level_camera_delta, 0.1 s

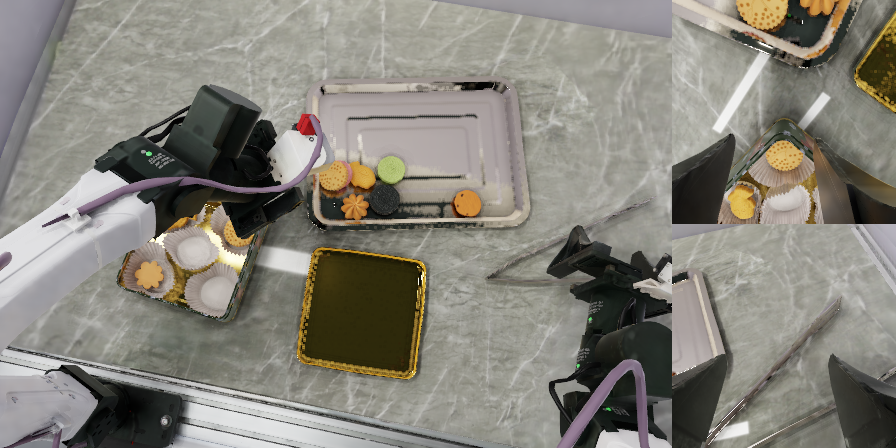R 358 650 126, 37 18 91, 92 9 -39, 83. L -101 666 204, 46 86 22, 40 2 -92, 64. Camera 767, -1 97 24, 100 1 0

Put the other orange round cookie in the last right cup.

R500500500 L551494532512510487499
